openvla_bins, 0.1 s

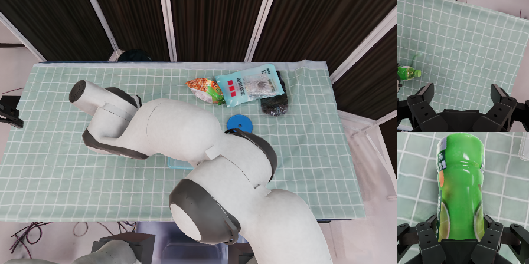R -224 -18 869, 32 28 90, 20 91 -36, 53. L -500 -10 537, -2 37 93, -98 19 -9, 85. Camera 831, 2 -37 -93

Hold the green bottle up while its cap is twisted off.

128 128 128 128 128 128 42 128 128 128 128 128 128 255
